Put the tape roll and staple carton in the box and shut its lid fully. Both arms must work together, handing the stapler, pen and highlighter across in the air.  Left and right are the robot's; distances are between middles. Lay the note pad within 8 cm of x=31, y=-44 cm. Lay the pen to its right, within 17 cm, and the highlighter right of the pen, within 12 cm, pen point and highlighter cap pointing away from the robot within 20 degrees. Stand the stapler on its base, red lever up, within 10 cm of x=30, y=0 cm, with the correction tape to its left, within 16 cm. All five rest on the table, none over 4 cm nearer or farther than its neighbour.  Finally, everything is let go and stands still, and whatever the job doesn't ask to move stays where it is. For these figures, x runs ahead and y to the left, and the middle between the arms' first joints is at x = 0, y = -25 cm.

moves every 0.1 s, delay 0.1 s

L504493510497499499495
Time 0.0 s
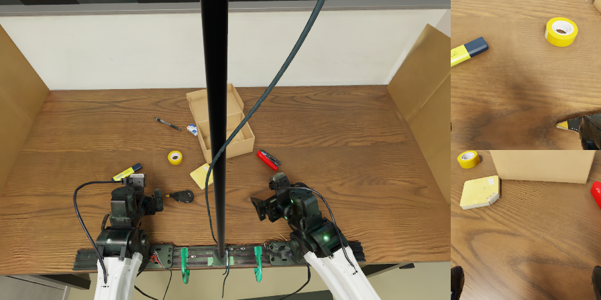C556 R530701344450552569584511553091 L434705347500557582600497502091

L508486520494497497495
L512485528489495496490
L512479535490492495492
L509480531493492496500
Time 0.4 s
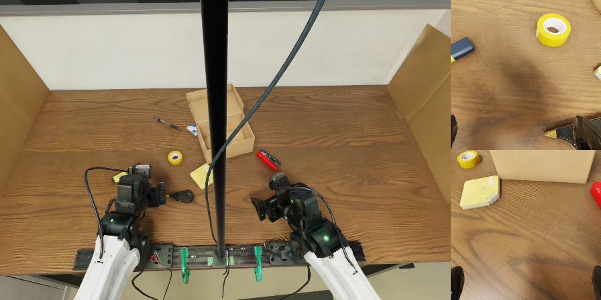C556 R530701344450552569584511553091 L439704353503566576600495501081

L510483533493492496500
L513482537493492497500
L510482532496494497500
L510485532495493498500
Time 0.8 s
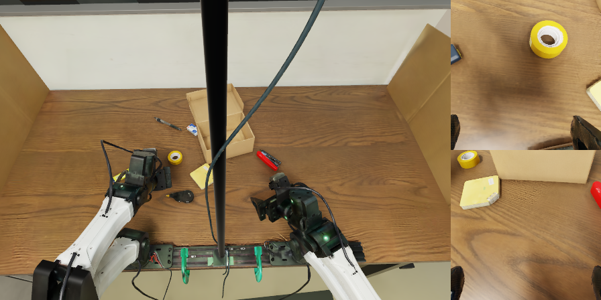C556 R530701344450552569584511553091 L442703362501576565600493507079

L512487533493493498500
L515488539492493499500
L515493538492493500500
L514492537494494500500
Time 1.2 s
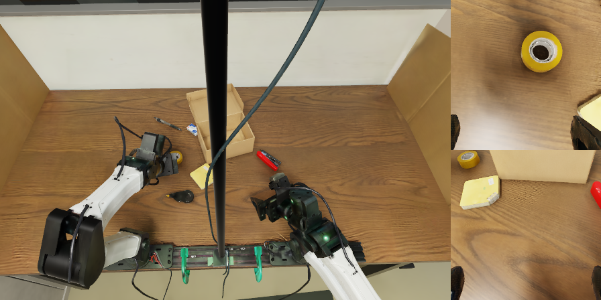C556 R530701344450552569584511553091 L446703372498584554599494513079

L514493536495494500500
L512496533496494501500
L512499531496494501500
L510501528496495501500
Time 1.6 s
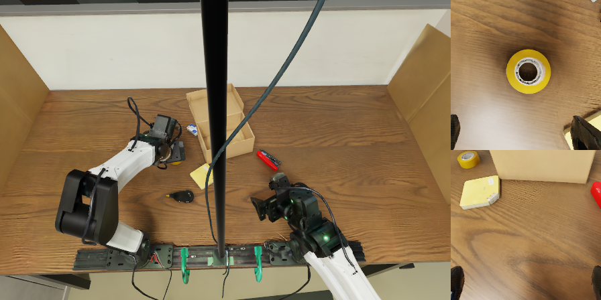C556 R530701344450552569584511553091 L450704381495589545598496517079

L510502526497495501500
L508504522497496502500
L507505518498497502500
L505502514
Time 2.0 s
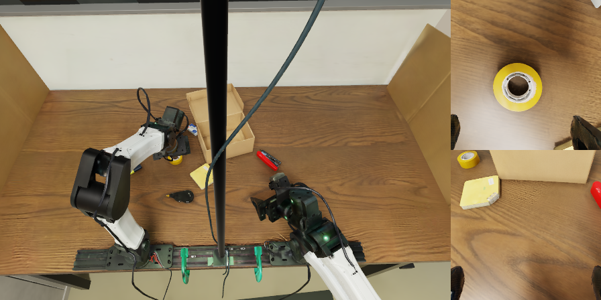C556 R530701344450552569584511553091 L453708387493592539598499521079

L502501510500498501500
L500500508
L499502507
L498503506501498501500
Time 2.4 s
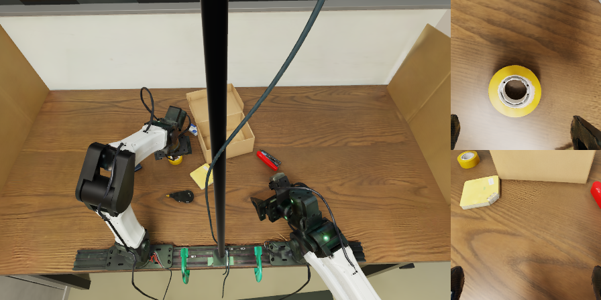C556 R530701344450552569584511553091 L453710388492593537598500522079

L497506505500498502500
L496507504
L497505506
L498502507502498501500
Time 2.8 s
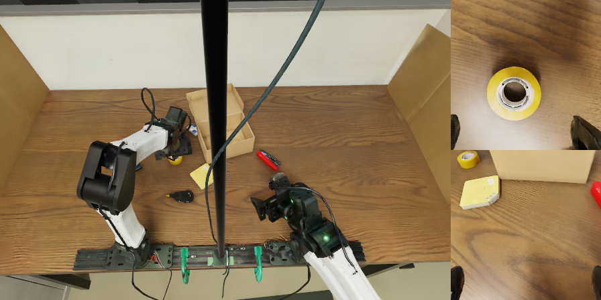C556 R530701344450552569584511553091 L453711388492593536598500522079

L498501507
L498501505
L497501503
L497502503
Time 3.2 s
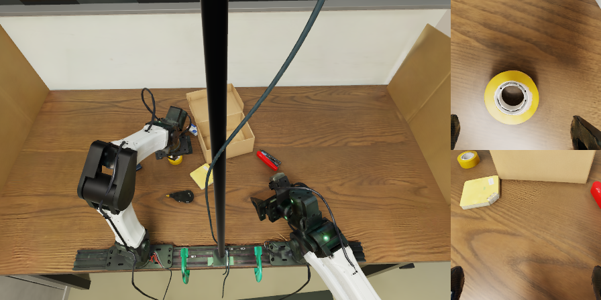C556 R530701344450552569584511553091 L454711389492592537598499522079

L497501503
L497502502
L498501502
L499500502
hold
